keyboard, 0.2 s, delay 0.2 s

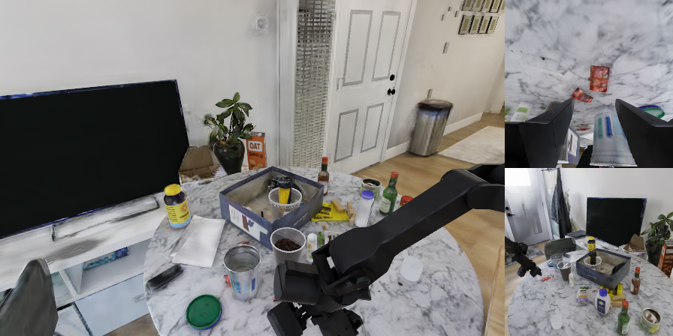R 80 523 352, -25 88 40, -84 0 -55, 49. Camera 604, -2 44 90, 100 5 0

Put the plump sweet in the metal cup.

> a5 f14 w2 x1
